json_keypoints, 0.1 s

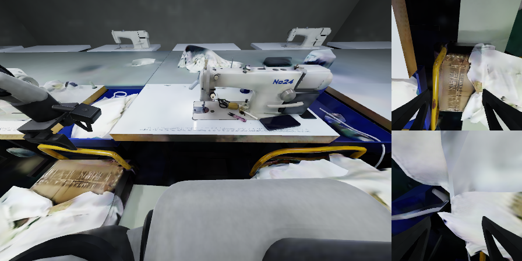R 49 -661 286, -8 -33 -94, 53 78 -32, 68. L 280 409 423, 1 -1 -100, -100 -1 -1, 69. Base. Camera 63 59 675, 69 0 -73, -2 -100 -1
{"right": {"points": [59.3, -621.8, 399.4, 25.9, -695.6, 300.5, 73.1, -626.6, 272.3]}, "left": {"points": [278.9, 409.7, 542.5, 235.4, 408.6, 422.2, 324.1, 409.4, 422.9]}, "base": [0.0, 0.0, 0.000]}

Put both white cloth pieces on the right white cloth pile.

{"right": {"points": [84.6, -592.2, 430.7, 49.6, -658.1, 326.6, 104.4, -590.9, 304.1]}, "left": {"points": [279.1, 409.7, 542.5, 235.1, 408.5, 422.2, 324.8, 409.3, 422.9]}}
